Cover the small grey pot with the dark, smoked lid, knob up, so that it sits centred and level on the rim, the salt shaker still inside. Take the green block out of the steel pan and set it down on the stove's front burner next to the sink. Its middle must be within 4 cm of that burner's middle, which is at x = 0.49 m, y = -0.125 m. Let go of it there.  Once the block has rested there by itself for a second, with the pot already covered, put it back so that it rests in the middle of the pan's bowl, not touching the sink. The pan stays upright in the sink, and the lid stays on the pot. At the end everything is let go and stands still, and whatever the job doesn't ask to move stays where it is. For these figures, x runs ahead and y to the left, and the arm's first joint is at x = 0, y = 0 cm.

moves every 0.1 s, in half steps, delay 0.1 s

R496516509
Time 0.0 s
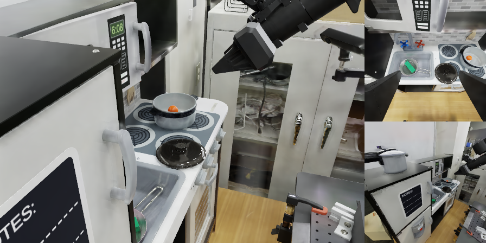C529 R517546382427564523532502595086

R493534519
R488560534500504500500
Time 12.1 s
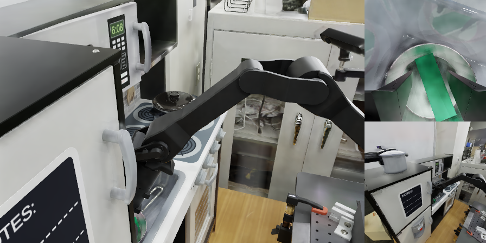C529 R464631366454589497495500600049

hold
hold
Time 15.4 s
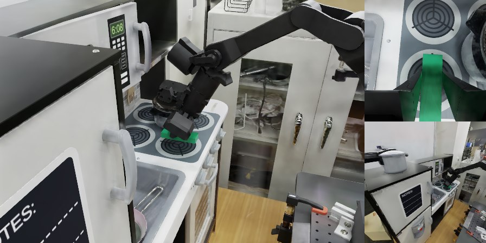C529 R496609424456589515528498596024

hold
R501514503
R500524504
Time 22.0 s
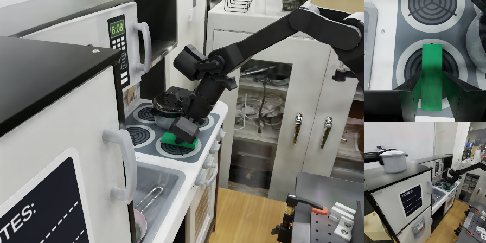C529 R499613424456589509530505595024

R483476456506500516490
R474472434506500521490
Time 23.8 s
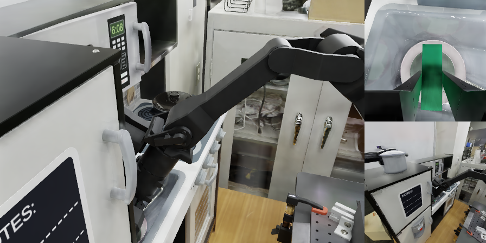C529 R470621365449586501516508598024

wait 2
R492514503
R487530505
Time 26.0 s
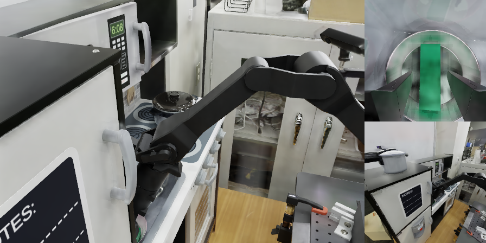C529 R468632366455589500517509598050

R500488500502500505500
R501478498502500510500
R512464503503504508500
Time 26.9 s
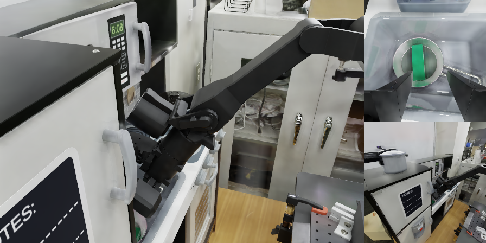C529 R480611372446584511529506596050

R571420541508520511500
R572422539509520509500
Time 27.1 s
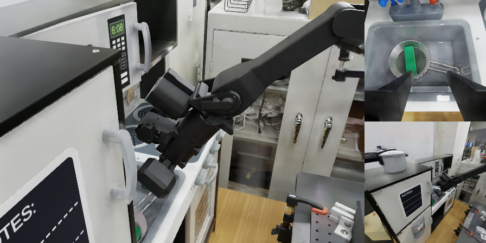C529 R487603376444581518535504593050

R573420542509522509500
R568428539509520509500
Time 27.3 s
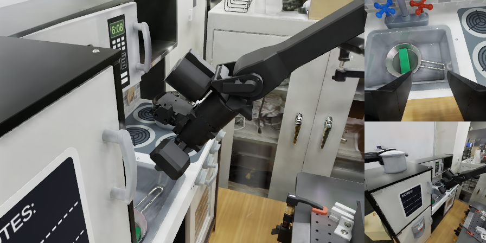C529 R494595381443579524542503591050

R559434533507518508500
R546450525506514505500
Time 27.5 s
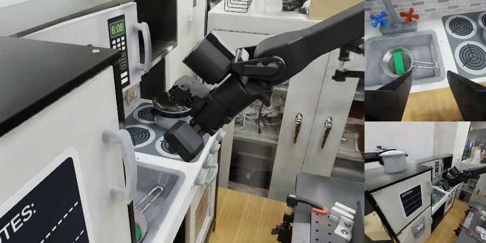C529 R500587384442576530547501588050

R536460517505510503500
R518482509
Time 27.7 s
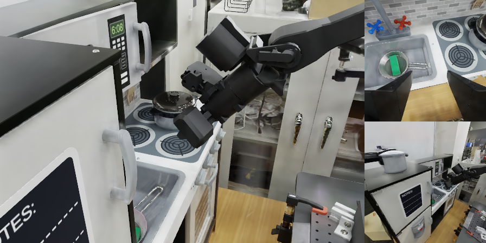C529 R504582387442574534551501586050

R507494503
hold
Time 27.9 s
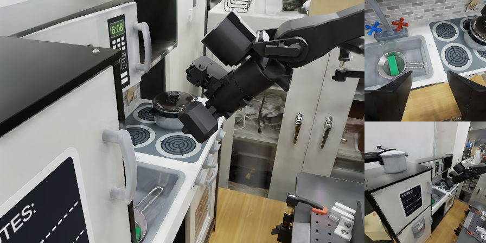C529 R506581387443574536553500585050

hold
hold
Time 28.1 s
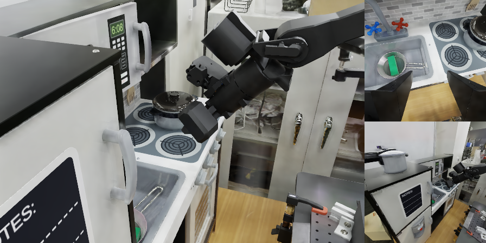C529 R506581387443574536553500585050

hold
hold
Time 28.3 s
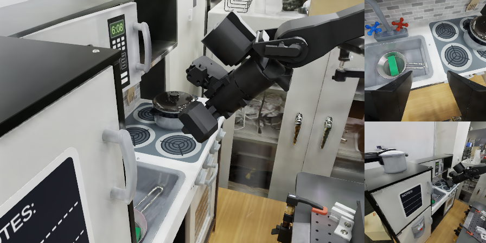C529 R506581387443574536553500585050

hold
hold
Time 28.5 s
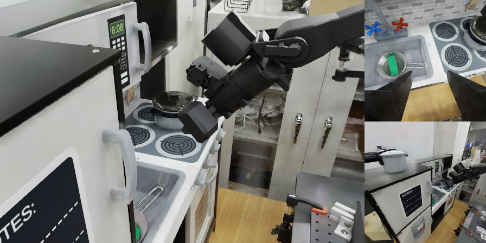C529 R506581387443574536553500585050

hold
hold
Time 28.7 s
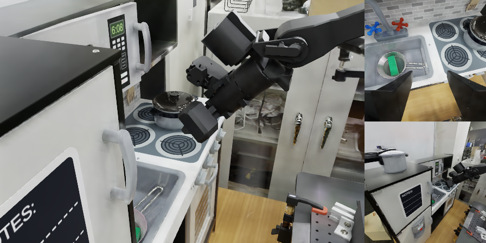C529 R506581387443574536553500585050

hold
hold
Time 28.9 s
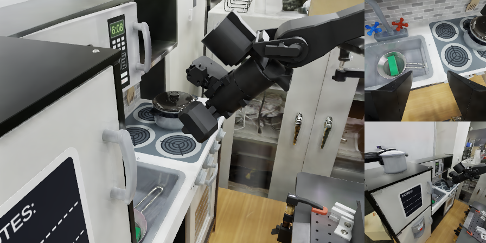C529 R506581387443574536553500585050

hold
hold
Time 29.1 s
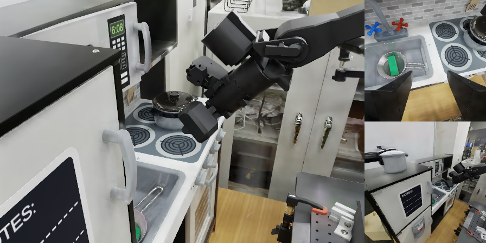C529 R506581387443574536553500585050

done
